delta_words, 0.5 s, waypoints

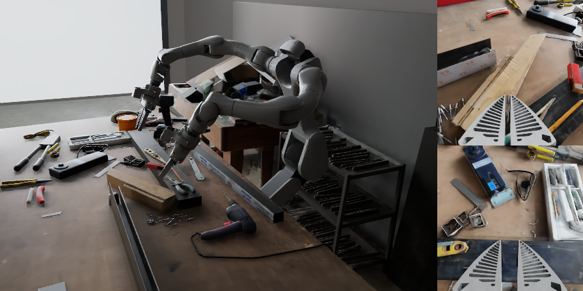R -425 688 2169, -36 92 -16, -42 0 91, 30. L -233 713 1593, -55 83 13, 14 -6 99, 6. Camera 822, 0 34 94, 100 0 0

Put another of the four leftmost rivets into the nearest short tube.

R right 0 tipaway 0 close 1 L left 82 down 6 away 178 tipaway 4 ccw 1 tipleft 5 close 6
